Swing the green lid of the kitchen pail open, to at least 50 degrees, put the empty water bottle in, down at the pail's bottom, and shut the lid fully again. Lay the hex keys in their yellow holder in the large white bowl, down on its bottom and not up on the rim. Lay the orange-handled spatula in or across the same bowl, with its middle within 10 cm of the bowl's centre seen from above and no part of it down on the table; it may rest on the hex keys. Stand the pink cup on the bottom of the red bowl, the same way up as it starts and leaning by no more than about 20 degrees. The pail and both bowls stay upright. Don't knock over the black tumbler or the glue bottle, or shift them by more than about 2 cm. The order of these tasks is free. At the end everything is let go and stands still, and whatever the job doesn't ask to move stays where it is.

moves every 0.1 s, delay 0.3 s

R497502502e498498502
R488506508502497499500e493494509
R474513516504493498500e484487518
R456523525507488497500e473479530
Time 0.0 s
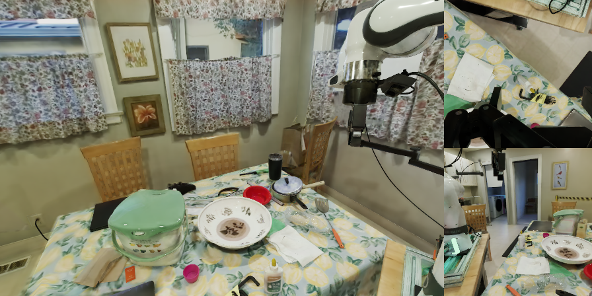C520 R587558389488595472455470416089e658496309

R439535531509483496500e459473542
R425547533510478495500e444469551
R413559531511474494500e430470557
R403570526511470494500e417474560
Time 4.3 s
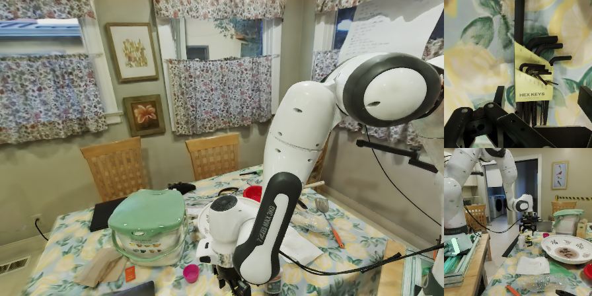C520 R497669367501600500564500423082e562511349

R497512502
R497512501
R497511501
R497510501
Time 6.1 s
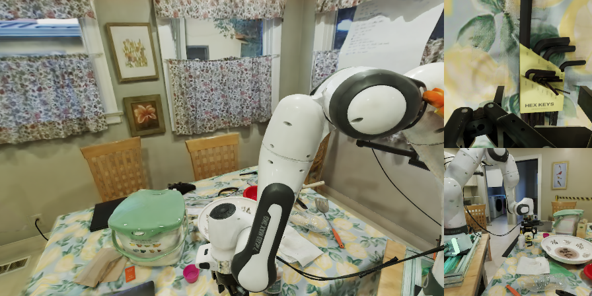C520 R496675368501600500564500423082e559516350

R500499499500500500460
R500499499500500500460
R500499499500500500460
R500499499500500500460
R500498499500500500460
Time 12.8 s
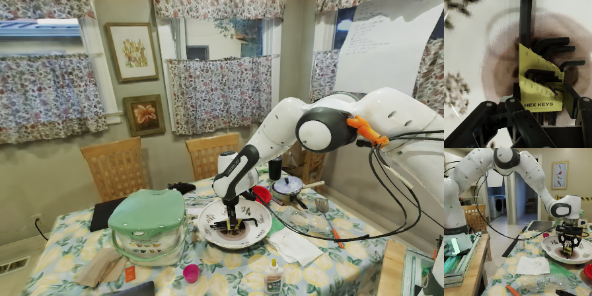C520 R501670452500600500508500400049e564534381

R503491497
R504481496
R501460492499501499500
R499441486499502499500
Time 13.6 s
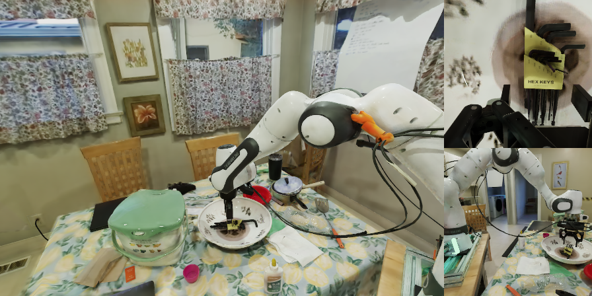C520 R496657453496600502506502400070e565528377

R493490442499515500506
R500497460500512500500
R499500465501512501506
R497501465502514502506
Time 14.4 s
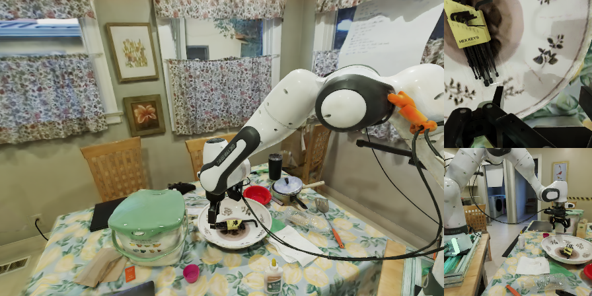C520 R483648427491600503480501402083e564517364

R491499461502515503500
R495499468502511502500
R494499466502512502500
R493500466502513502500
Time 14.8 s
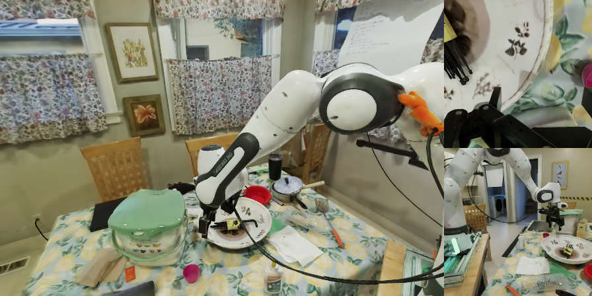C520 R476648416488599505467501405089e562516358

R492500464502514502500
R494500469502512502500
R496500473502510502500
R498501478502509502500
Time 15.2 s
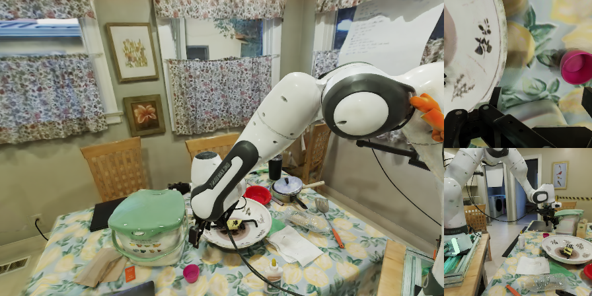C520 R471649406486599507456501410089e560515353

R500501483501509501500
R501502485501508501500
R501502488502506500500
R502503491502505500500
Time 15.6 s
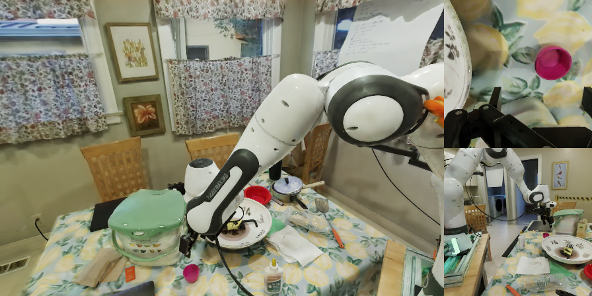C520 R467649397484598509448500415089e559515347

R502503492502504500500
R502504493502504500500
R503504494502504500500
R502505494502504500500
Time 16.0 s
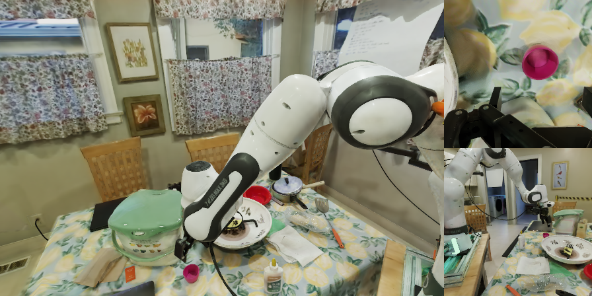C520 R465649394483598510444499417089e558515344

R504504496502503500500
R505504498
R506504500
R507504502
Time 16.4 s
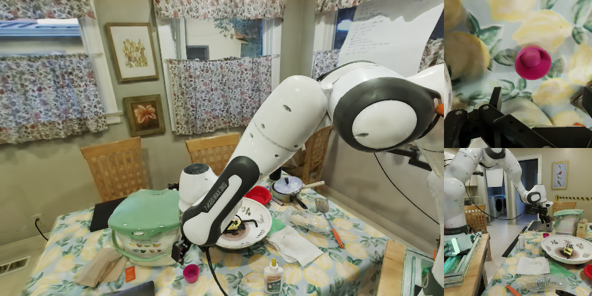C520 R463649391483598511441499419089e557516343

R507504502
R506503501
R504502499
R502501499
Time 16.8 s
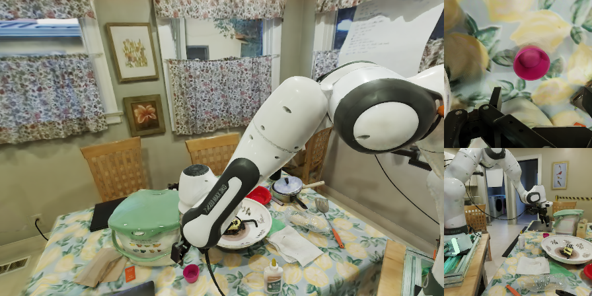C520 R464649391483598512440499420089e557516342

hold
hold
hold
hold
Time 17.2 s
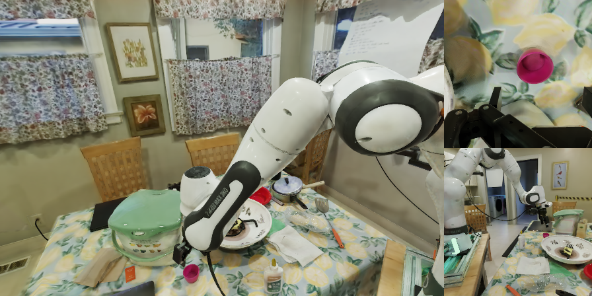C520 R465650391483598513440500420089e557516341

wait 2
R498508500
R497517501
R494531502
R492539502
R489540503
R487536504
R487530504
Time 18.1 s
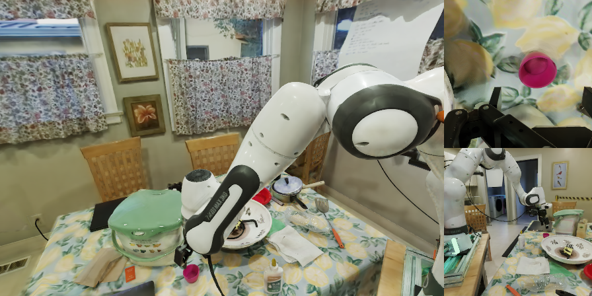C520 R466654391484598513439501420089e556518341

R487524504
R487519503
R488514502
R489512502
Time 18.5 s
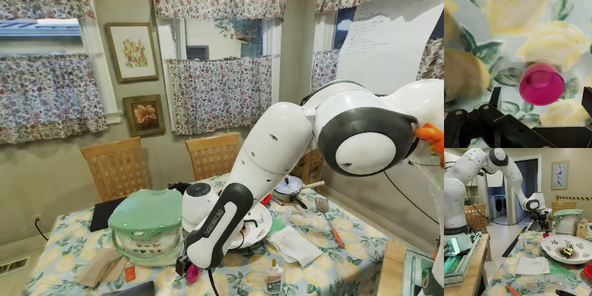C520 R465665392485598514439502421089e551525342

R490512501
R490512501
R491511501
R491510501
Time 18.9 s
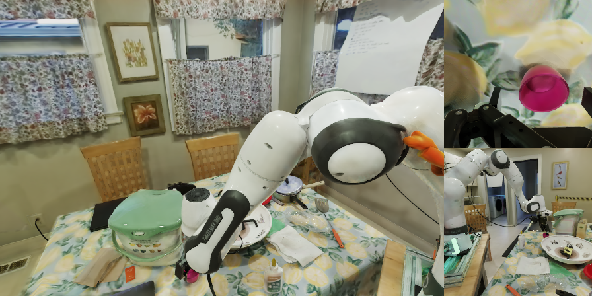C520 R464668393485598514439502421089e549528343

R491509501
R492507501
R492505501
R493504500
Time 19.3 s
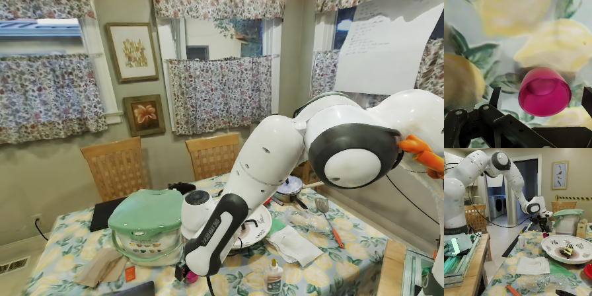C520 R464670393485598514439502421089e549530343

R493503500
R493503500
R494503501
R496502501
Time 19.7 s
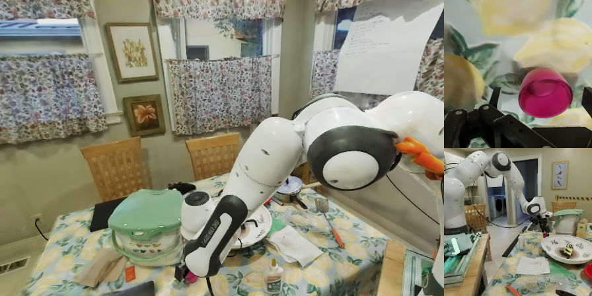C520 R463671393484598514439501421089e548531344

R498501501
hold
hold
R501499498
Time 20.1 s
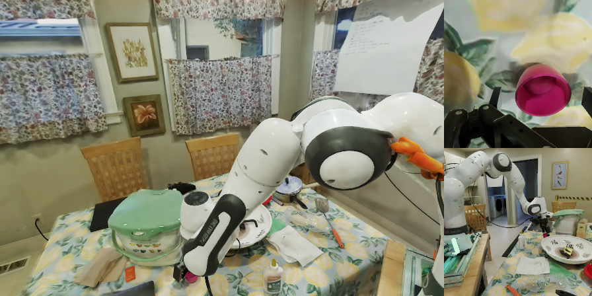C520 R462672393483598513440500420089e548532345

R501500498
R502499499
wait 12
R502499499500500499460
R502499499500500499460
R501499500500500500460
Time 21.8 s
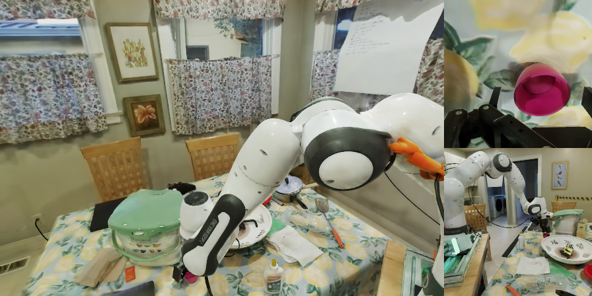C520 R461672393483598513440500420089e548532345

R501498500500500500460
R501498500500500500460
R501499500500500500460
R501500500500500500460
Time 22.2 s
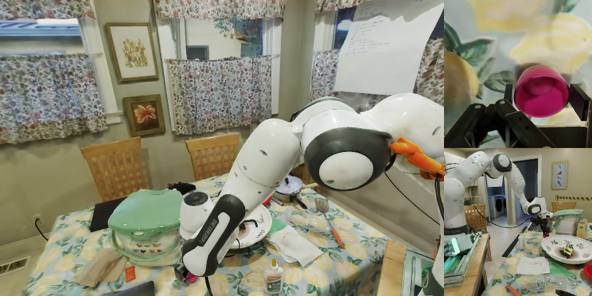C520 R462672393483598513440500420057e548532345

R500499500500500500460
R500489500500500500460
R500478500
R503457503500501500490
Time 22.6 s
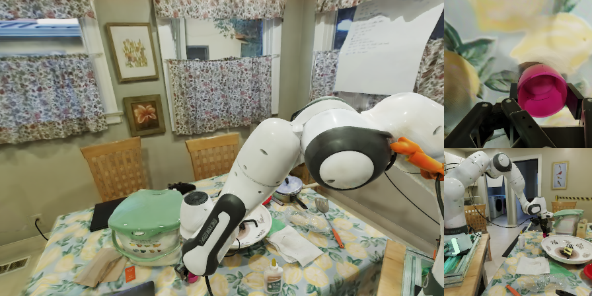C520 R462672393483598513440500420055e548531345

R506440506500502500490
R522437514500506500490
R538441520500509500490
R549460522500510500490
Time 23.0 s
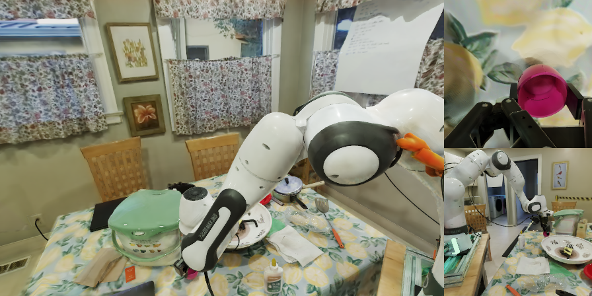C520 R461664394483598513440500420055e551526344

R554477520501511500490
R552488516501511500490
R536494510501508501490
R531495511502508503490
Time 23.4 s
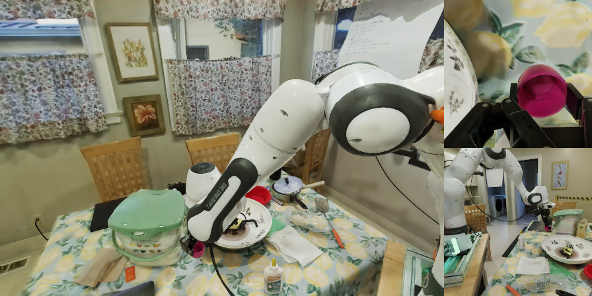C520 R470650401484598515435501424055e558516343

R531495513503508503490
R535495518503510504490
R527495515503508504490
R528494516503508504490
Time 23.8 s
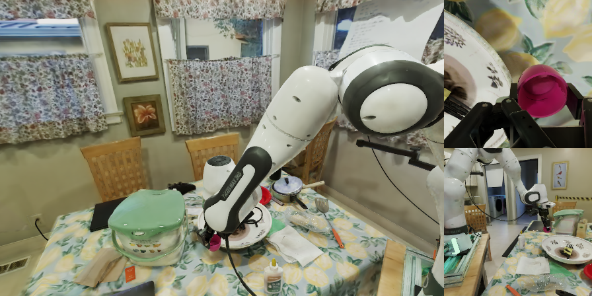C520 R485648405487598515429502430055e563509344

R530493517503509504490
R534493520503510504490
R526493517502508504490
R527492517502508504490
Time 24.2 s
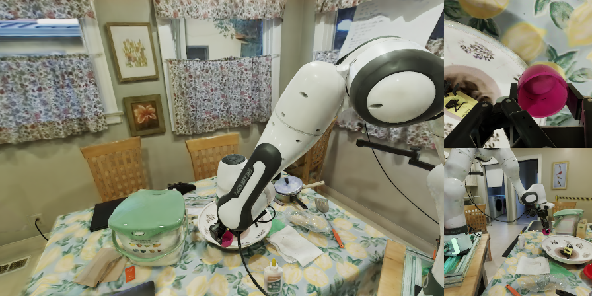C520 R496648410488598518424503435055e567506345

R528492519503508504490
R533492522503509504490
R525492518503507504490
R526492519503507504490
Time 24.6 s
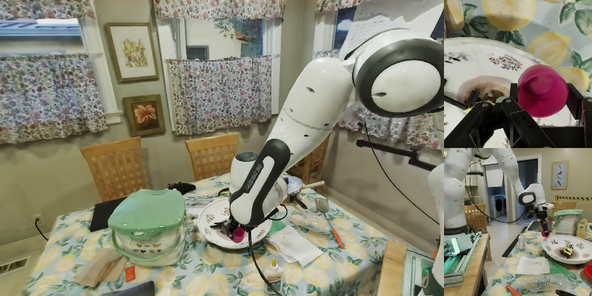C520 R507648414490598519420503441055e570503346

R528491520504507504490
R533492523504508504490
R525492519504506504490
R527492520503505503490
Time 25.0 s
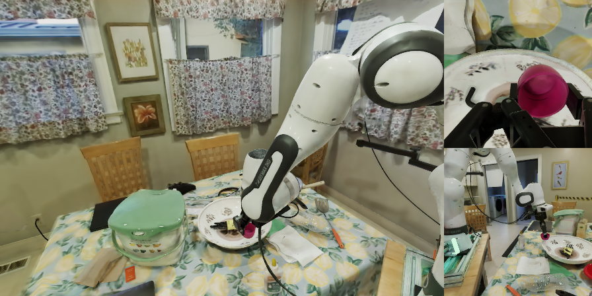C520 R518648418491597521415503447055e574501348

R528491522504505503490
R533490525504506504490
R525491522504505504490
R527491523504505503490
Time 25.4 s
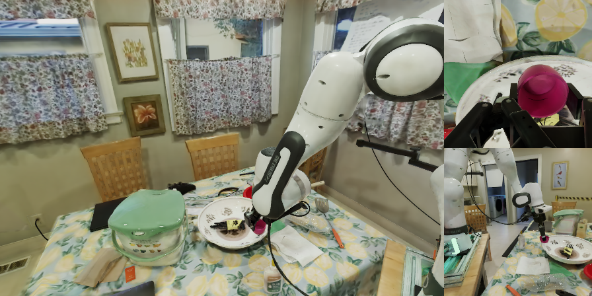C520 R529647423492597522411503454055e577499350

R527490524504506503490
R531490526504506503490
R523491523504505503490
R524490528505505503490
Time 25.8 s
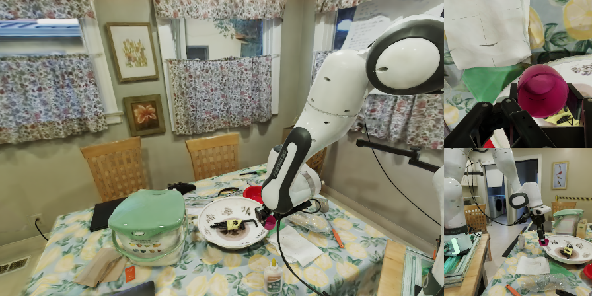C520 R540647427493597523408503460055e580498353

R523490533505506503490
R526491538505507503490
R519492533505505503490
R513492539505505503490
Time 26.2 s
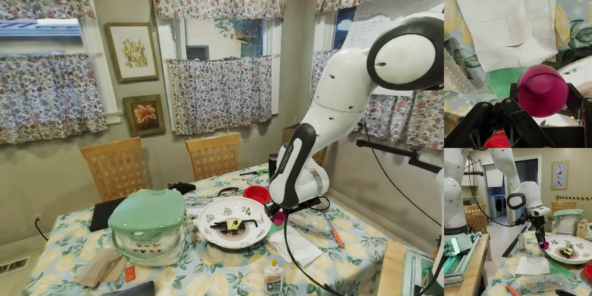C520 R550646433494597525406503467055e584497356

R506491545505506503490
R504491553505507503490
R499494546504505502490
R494498549503505501490
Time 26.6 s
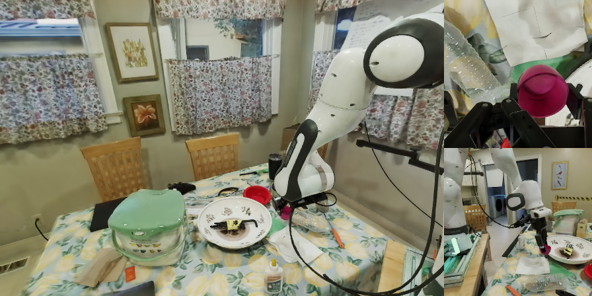C520 R559645440495596526404503474055e586497359

R488502552503505501490
R483503559503505500490
R485505551502504500490
R481506552502504500490
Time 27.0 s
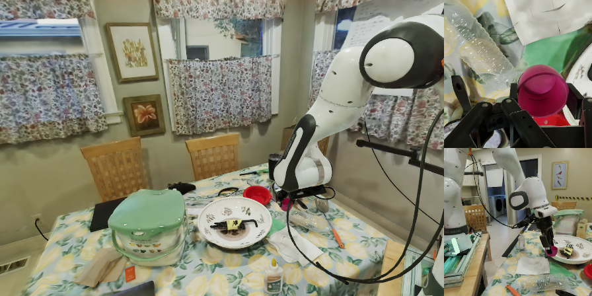C520 R560643451495596529402501480055e586498362

R478506553502505500490
R473505557502505500490
R477505549502505500490
R476506551502505500490
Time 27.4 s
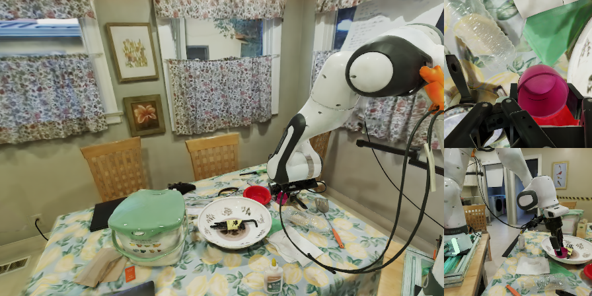C520 R557642462496595530402501483055e583502366

R476507553502505500490
R474507558502506500490
R478507550502505499490
R478510551502505499490
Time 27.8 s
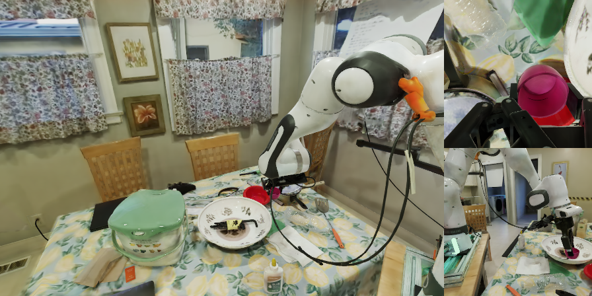C520 R551642472496595530401500485055e579507370

R477513553502505499490
R475515555503505500490
R477525555503505500490
R479535552502505500490
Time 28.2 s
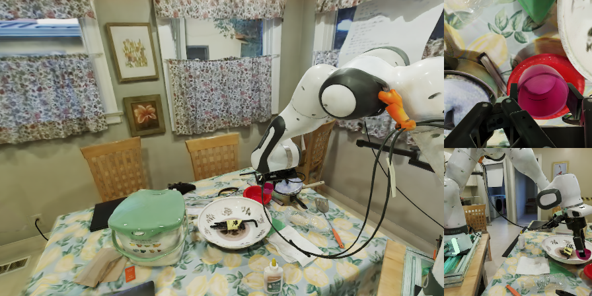C520 R546642482497595530401500489055e575513374

R482536542502504500490
R484543535501503500490
R486544528501503501490
R487539523501503501490
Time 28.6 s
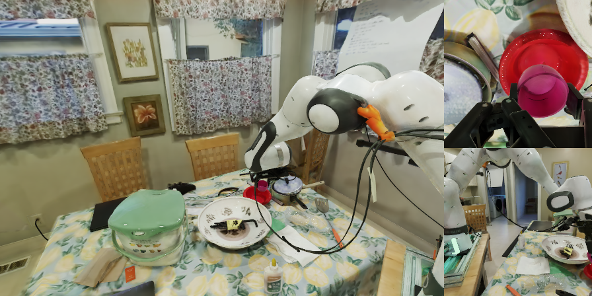C520 R542647493499595531400501492055e571522379

R489536520501502501490
R490532518502502502490
R490528517502502502490
R491525516502502502490
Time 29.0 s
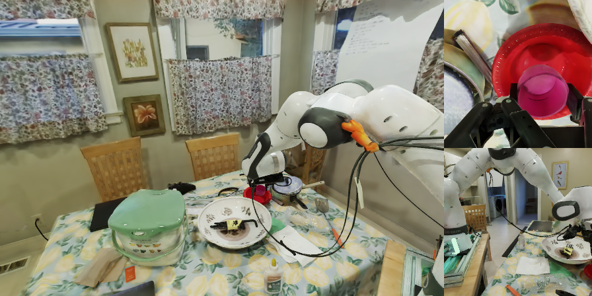C520 R541655497500595531400502493055e569531383

R491520516502502502490
R491519515502502503490
R492518514502502503490
R492518513502502503490
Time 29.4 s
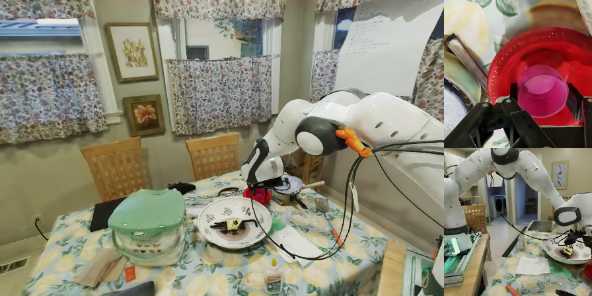C520 R541661498501595531400503493055e568536386

R493517513503502502490
R493517513503502502490
R492515513503502503490
R492513513503502503490
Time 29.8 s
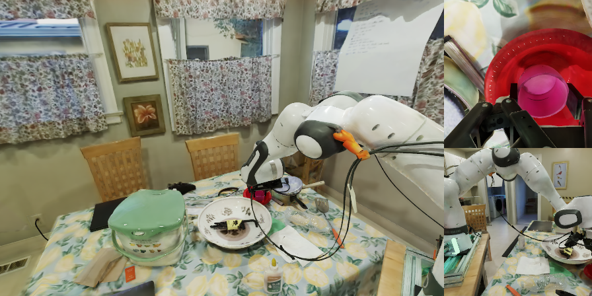C520 R541664498501595530400503493055e568538387

R493511513503502503490
R493510513503502503490
R493509513503502503490
R493509512503501502490
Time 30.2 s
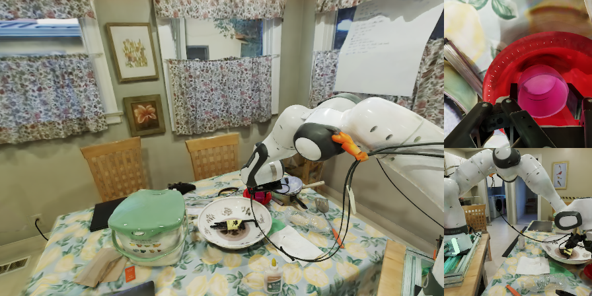C520 R540666498501595530400503493055e567540387

R494509511503501502490
R496507508
R498504505
R499501502
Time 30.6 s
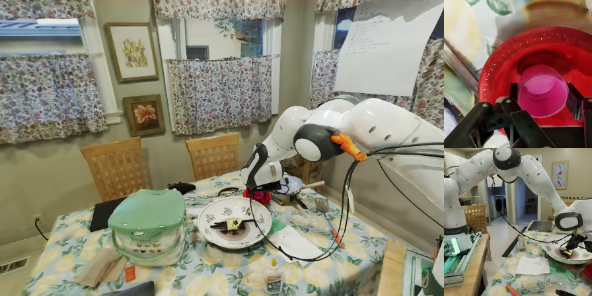C520 R539667500499595531400501494055e568541388

R500498500
R500497498
R501498498
R501498498
